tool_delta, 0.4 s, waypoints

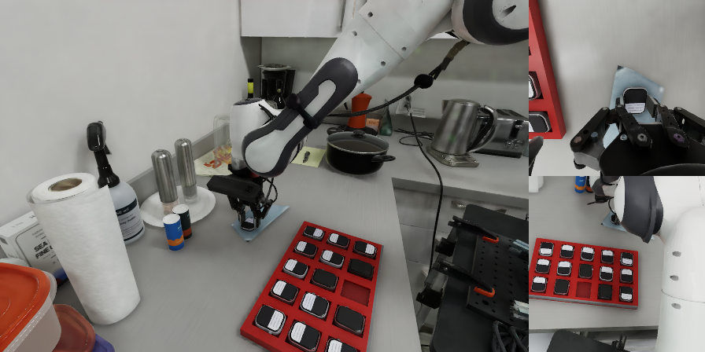R -35 466 581, 0 100 -1, -89 0 45, 41. Camera 483, 1 48 88, 100 -2 0

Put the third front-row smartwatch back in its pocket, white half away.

R501498471499499499460
